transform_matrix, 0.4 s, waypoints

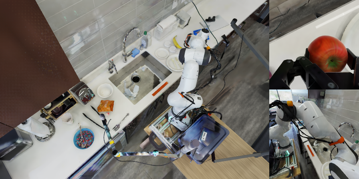R 321 -591 266, 0 1 -100, 41 91 1, 66. Camera -145 622 1713, 34 -30 -89, -65 -76 0
matrix: -0.911 0.412 -0.004 0.321 0.412 0.911 0.011 -0.591 0.008 0.008 -1.000 0.266; gripper: 0.066

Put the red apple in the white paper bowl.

matrix: -0.898 0.441 -0.003 0.337 0.441 0.898 0.007 -0.528 0.006 0.005 -1.000 0.267; gripper: 0.027
